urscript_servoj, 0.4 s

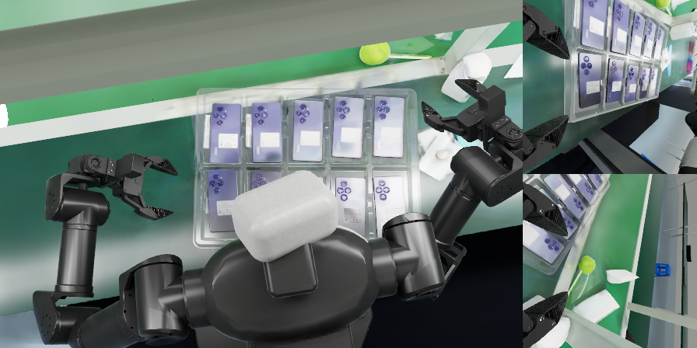R joints 3 -7 -46 -130 32 48 94, 379 -434 222, 75 33 -58, 39 -92 -2, 92. L joints 11 44 2 -108 1 5 -96, 254 216 107, -28 -72 -63, -96 24 16, 92. Camera 11 47 1700, 16 -3 -99, -17 -99 0
servoj([0.0576, -0.1179, -0.8018, -2.2608, 0.5553, 0.8357, 1.6324]) # right
rq_move(0) # right
servoj([0.1904, 0.7720, 0.0311, -1.8804, 0.0187, 0.0889, -1.6825]) # left
rq_move(0) # left

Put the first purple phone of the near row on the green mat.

servoj([-0.0804, 0.7520, -0.3742, -1.9255, -0.2501, -0.1964, -1.6966]) # left
